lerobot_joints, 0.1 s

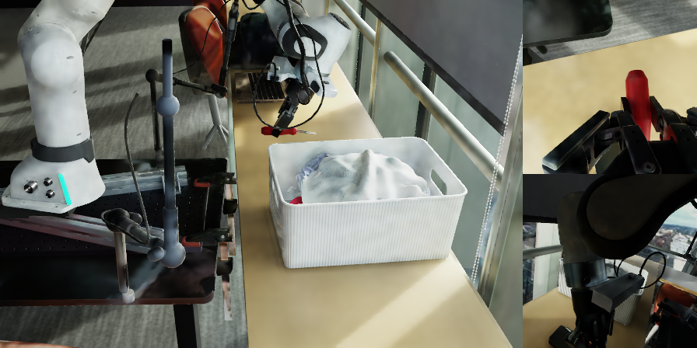R joints 27 39 1 -99 16 115 23, 465 322 99, -45 7 -89, 10 99 3, 25. Camera 473 -1150 742, -3 88 -47, 100 3 0
{"j1.pos": 27.4, "j2.pos": 38.9, "j3.pos": 1.0, "j4.pos": -99.1, "j5.pos": 16.4, "j6.pos": 114.8, "j7.pos": 23.3, "grip.pos": 28}

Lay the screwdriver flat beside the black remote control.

{"j1.pos": 28.2, "j2.pos": 50.3, "j3.pos": 1.1, "j4.pos": -83.2, "j5.pos": 14.3, "j6.pos": 107.7, "j7.pos": 24.7, "grip.pos": 0}
